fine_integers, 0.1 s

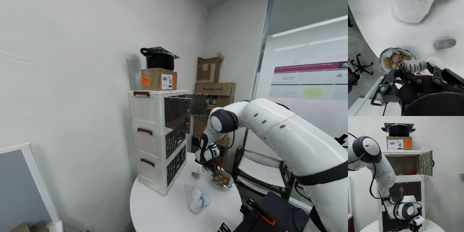R 550 -228 121, -13 -20 -97, 97 18 -17, 74. Camera 71 404 831, 84 -48 -26, -50 -87 -2
55023,-22842,12108,19599,23956,-3789,7350

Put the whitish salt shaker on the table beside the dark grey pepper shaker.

57633,-19881,11013,18729,24567,-3237,3384
